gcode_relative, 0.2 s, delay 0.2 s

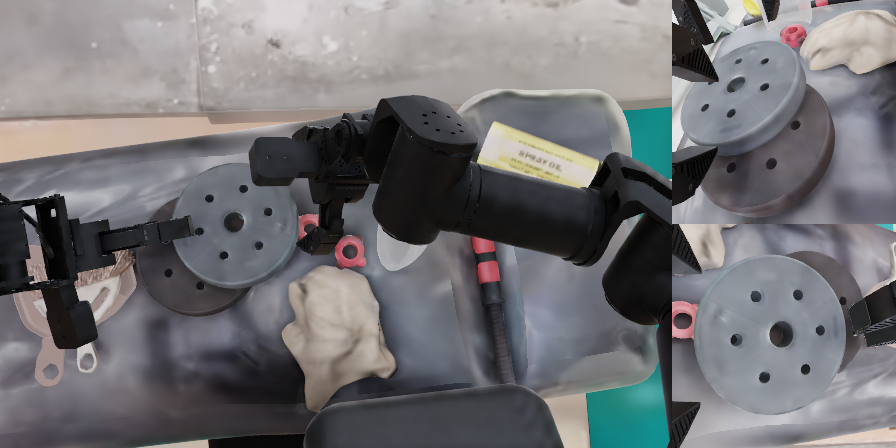R 386 71 63, -9 40 -91, 100 5 -7, 108. L 370 238 97, 24 -61 -76, 11 79 -60, 62. Camera 147 43 1085, 20 -2 -98, -12 -99 0

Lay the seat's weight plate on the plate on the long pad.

T1 G91 G1 X-0.2 Y2.1 Z-8.2
T2 G91 G1 X0.9 Y-1.5 Z-9.6 A0.2 B0.1 C0.1 S61.6
